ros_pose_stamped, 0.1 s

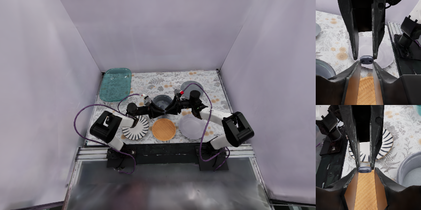R 227 -9 192, -4 100 -8, 96 2 -29, 27. L 221 15 183, 5 -99 10, -98 -3 21, 20. Camera -179 38 941, 51 1 -86, -2 -100 -2
right_pose: {position: {x: 0.2274, y: -0.0094, z: 0.1916}, orientation: {x: -0.580, y: -0.450, z: -0.394, w: 0.553}}
right_gripper: {position: 0.0269}
left_pose: {position: {x: 0.2213, y: 0.0149, z: 0.1828}, orientation: {x: 0.531, y: -0.408, z: 0.482, w: 0.564}}
left_gripper: {position: 0.0205}

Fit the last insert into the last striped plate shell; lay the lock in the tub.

right_pose: {position: {x: 0.2284, y: -0.0114, z: 0.1968}, orientation: {x: -0.575, y: -0.453, z: -0.401, w: 0.550}}
right_gripper: {position: 0.0266}
left_pose: {position: {x: 0.2210, y: 0.0191, z: 0.1669}, orientation: {x: 0.554, y: -0.418, z: 0.450, w: 0.561}}
left_gripper: {position: 0.0000}
